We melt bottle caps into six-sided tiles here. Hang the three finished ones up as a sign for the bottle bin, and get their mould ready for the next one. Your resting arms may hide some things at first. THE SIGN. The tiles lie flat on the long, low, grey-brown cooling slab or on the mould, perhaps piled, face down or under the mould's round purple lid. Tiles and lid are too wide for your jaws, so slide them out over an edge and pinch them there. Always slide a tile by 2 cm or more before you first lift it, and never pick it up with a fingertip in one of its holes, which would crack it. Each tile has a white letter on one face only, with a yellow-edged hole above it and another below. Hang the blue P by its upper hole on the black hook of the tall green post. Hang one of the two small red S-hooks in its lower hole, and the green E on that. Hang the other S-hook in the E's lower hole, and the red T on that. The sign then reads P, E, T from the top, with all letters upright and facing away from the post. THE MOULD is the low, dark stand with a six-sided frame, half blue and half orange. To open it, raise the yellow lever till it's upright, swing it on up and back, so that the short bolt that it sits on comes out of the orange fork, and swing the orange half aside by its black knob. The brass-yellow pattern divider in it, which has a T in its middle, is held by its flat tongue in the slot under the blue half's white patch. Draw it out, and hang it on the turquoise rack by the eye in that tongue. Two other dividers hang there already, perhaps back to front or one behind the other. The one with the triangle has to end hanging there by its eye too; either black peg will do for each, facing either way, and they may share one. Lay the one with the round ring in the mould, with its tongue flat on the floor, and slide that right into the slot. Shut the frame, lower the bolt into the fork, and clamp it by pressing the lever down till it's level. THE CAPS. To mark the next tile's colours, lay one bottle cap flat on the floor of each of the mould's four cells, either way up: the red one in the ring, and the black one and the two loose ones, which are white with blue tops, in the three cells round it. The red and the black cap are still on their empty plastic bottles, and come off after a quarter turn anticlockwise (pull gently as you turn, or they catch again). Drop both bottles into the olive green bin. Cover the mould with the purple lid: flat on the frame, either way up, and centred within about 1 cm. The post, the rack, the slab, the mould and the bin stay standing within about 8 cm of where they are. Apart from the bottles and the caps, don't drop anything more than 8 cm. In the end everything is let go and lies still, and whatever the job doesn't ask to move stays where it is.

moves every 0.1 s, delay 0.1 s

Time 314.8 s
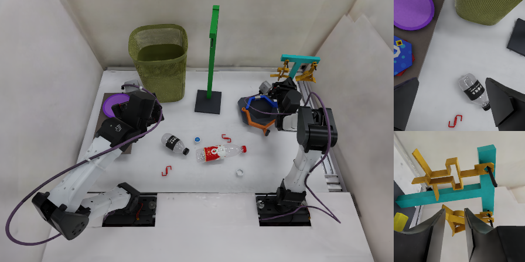C560 R607696433504501600525403500026 L446671369483550585596489526090

R524504495507494531493
R524507495506494531495
R524510495505494531500
R524513496504494532500
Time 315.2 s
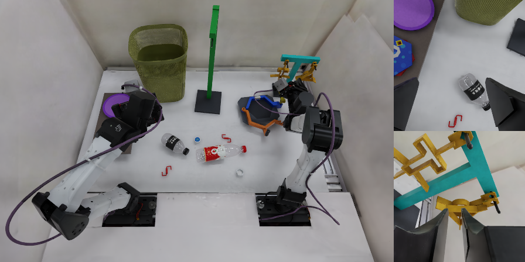C560 R618694431504493600554416492019 L446671369483550585596489526090

R524516497504494532500
R525515499504494532500
R524512501505494529500
R522507502505494526500
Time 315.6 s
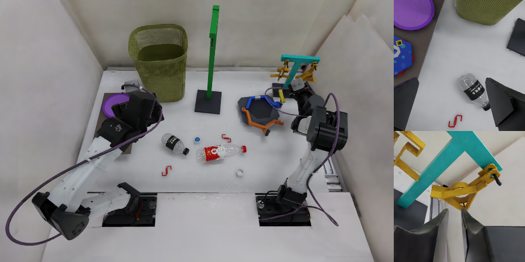C560 R627698429505491599576435491019 L446671369483550585596489526090

R516505503505495521500
R512504504503495514500
R509504506502496509500
R508504507500496505500
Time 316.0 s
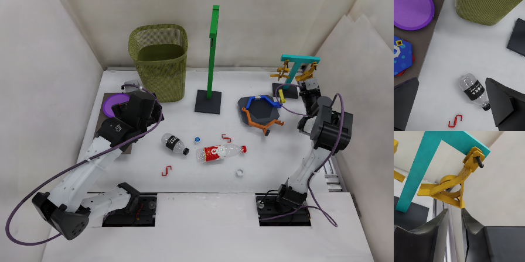C560 R632697429504487599585449490019 L446671369483550585596489526090

R508506507500497504500
R508509506499498503500
R509512505497498503500
R510514505497499503500
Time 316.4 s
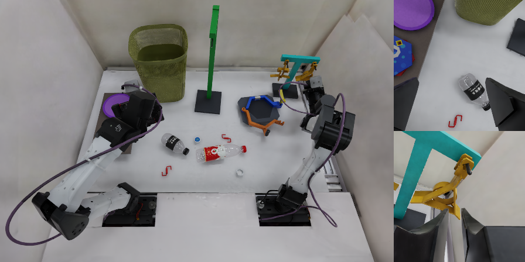C560 R634694431503484599586450489019 L446671369483550585596489526090

R508513505497499502500
R505515504497499502500
R502517503496499502500
R502518503496499502500
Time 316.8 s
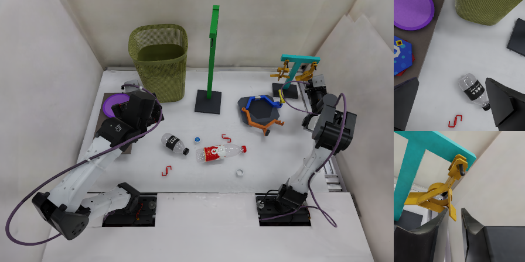C560 R636693431503484599586450489019 L446671369483550585596489526090

R502517503496499502500
R502517503496499502500
R502515502497499502500
R502510501
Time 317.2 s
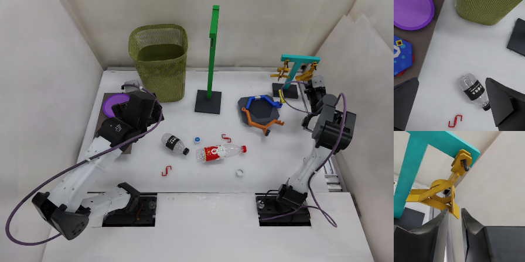C560 R636697432503487599587451491019 L446671369483550585596489526090

R501503501
R500498501
R500496501
R499498500
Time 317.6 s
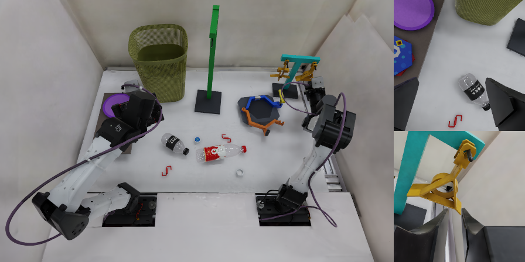C560 R636698432503487599587452492019 L446671369483550585596489526090

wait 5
R499498506
R499498512
R499497515
R501501514
R499505513
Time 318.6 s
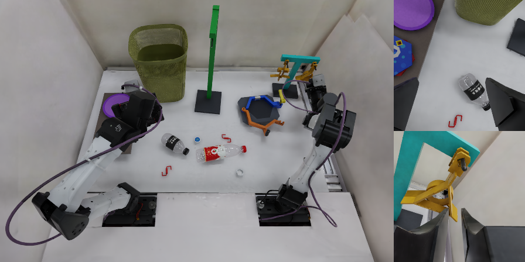C560 R638696435502485599587451491019 L446671369483550585596489526090

R498506512497501501500
R499505512497502501500
R500505511498502501500
R501504512498502501500
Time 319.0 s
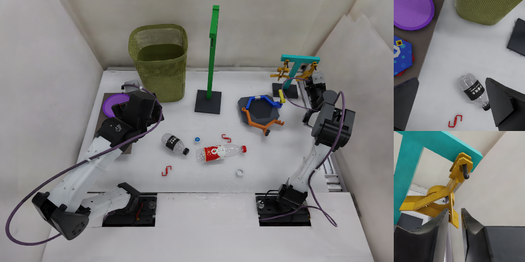C560 R637695438502485599587451491019 L446671369483550585596489526090

R501506509498502501500
R500507506497502501500
R499506503498502501500
R499505503498502501500
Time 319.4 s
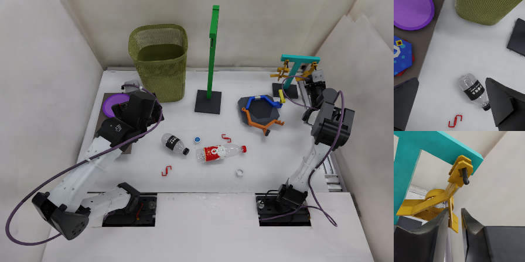C560 R638696439502486599587452492019 L446671369483550585596489526090

R499504503
R499504503
R499503502
R500502501
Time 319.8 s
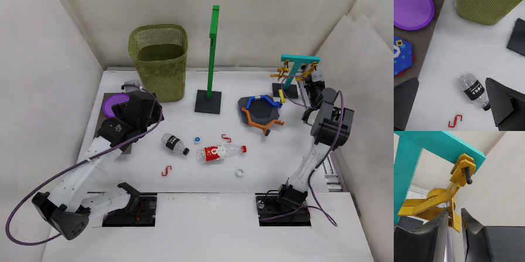C560 R637696440503487599588452491019 L446671369483550585596489526090

R502502500
R502501500
hold
hold
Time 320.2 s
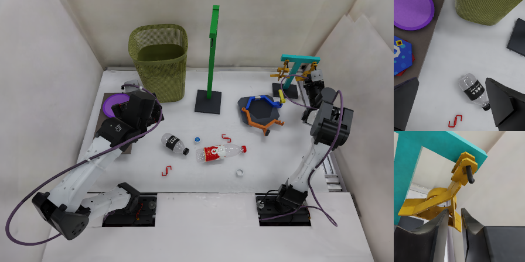C560 R637697440504488599588453491019 L446671369483550585596489526090

R500499500500500499481
R500499500500500499481
R500499500500500499489
hold
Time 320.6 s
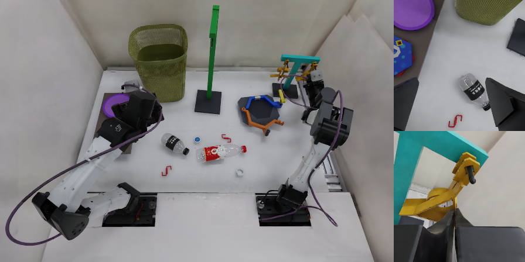C560 R637697440504488599587452491002 L446671369483550585596489526090

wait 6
R501498500
R500497500
R500497496
R499498491
R499498487
R496498484
R496497481
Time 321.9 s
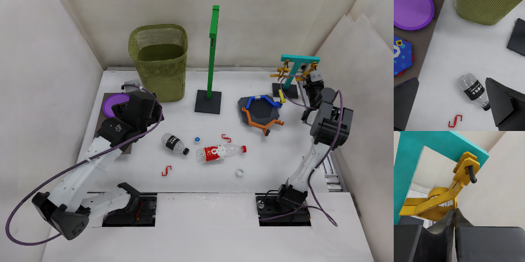C560 R637697439504488599587452491002 L446671369483550585596489526090

R496497480
R495496474
R495496468
R480495471
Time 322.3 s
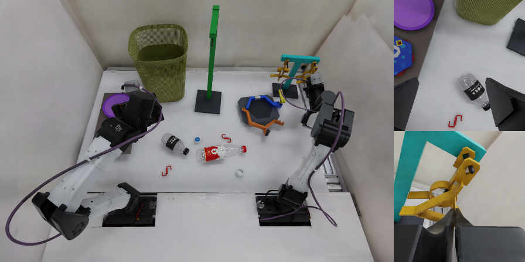C560 R636697434504488599587452490003 L446671369483550585596489526090

R466493478499498501498
R463492486
R454492492499497500498
R451491495499498500498
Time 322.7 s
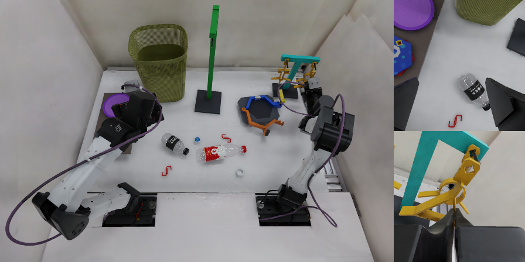C560 R630697429504490599588453491003 L446671369483550585596489526090

R456491493
R461489493499501500498
R469489494
R475492494
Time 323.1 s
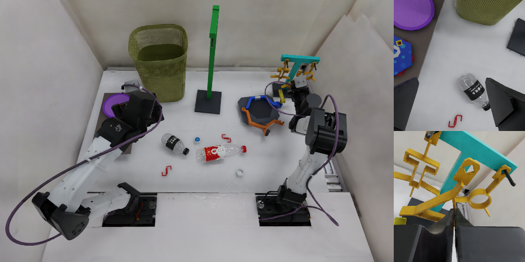C560 R615696429501492600588453495003 L446671369483550585596489526090

R479494494
R485496494499502500498
R489496496
R492495497
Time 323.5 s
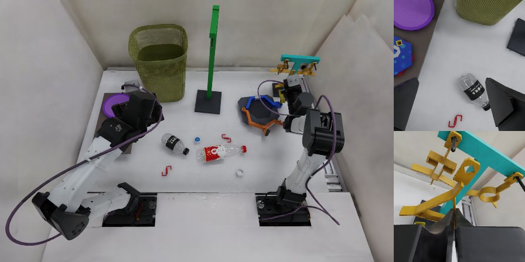C560 R609697430502495600588453496003 L446671369483550585596489526090

R491494499
R490494501
R490495502
R490496503
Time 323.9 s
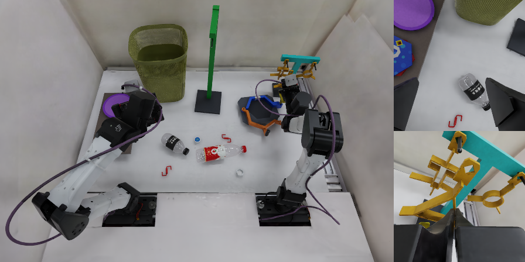C560 R607697430503495600588453495003 L446671369483550585596489526090

R492496503
R494496503
R496496502
R498497502
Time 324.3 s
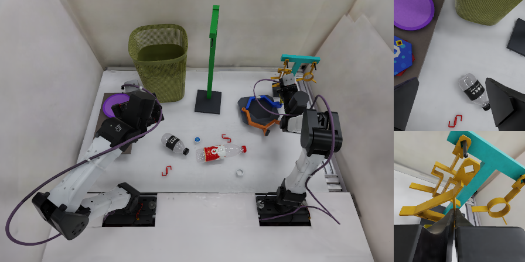C560 R606697431503495600588453495003 L446671369483550585596489526090

R497496501
R497496501
R497496501
R497496501
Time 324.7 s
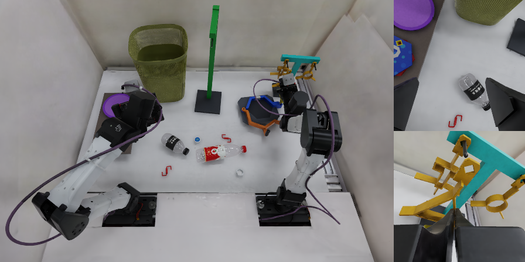C560 R605697431503495600588453495003 L446671369483550585596489526090

R499496501
R500497500
R500497500
R500497500
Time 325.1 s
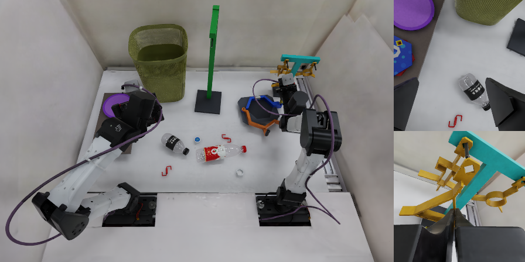C560 R605697431503494600588452494003 L446671369483550585596489526090

hold
hold
hold
hold
